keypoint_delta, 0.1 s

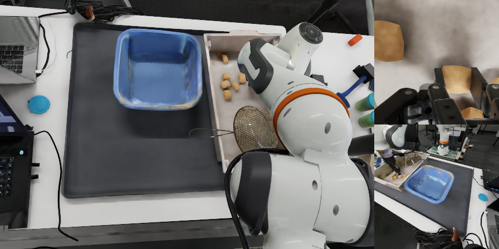R 391 832 377, 0 100 1, -99 0 13, 29. Camera 855, 15 96 24, 99 -16 0

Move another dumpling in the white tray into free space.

R499470493497500500506500496
